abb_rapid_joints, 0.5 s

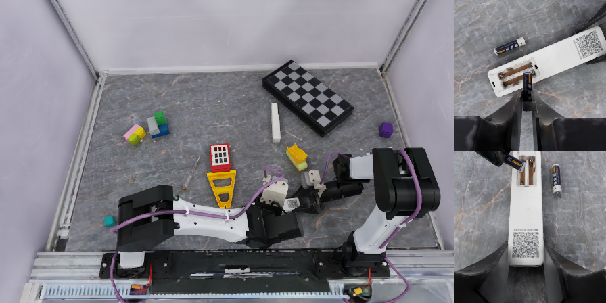R joints -1 99 33 -40 -68 -107, 180 -162 18, -10 93 -36, 99 10 0, 36. L joints -83 108 67 -27 -45 -57, 144 -72 56, 73 -19 -66, -27 -96 -3, 9. Camera -164 13 955, 49 3 -87, 0 -100 -3
T_ROB_R: MoveAbsJ [-0.7,99.2,32.9,-40.5,-67.6,-107.4], vmax, fine, tool0;
T_ROB_R: g_MoveTo 35.8;
T_ROB_L: MoveAbsJ [-83.1,107.6,67.1,-26.7,-44.6,-56.9], vmax, fine, tool0;
T_ROB_L: g_MoveTo 9.0;

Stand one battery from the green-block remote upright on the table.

T_ROB_R: MoveAbsJ [-0.5,99.1,33.2,-40.5,-66.3,-106.7], vmax, fine, tool0;
T_ROB_R: g_MoveTo 9.1;
T_ROB_L: MoveAbsJ [-73.7,93.6,60.2,-32.2,-34.4,-41.7], vmax, fine, tool0;
T_ROB_L: g_MoveTo 0.0;
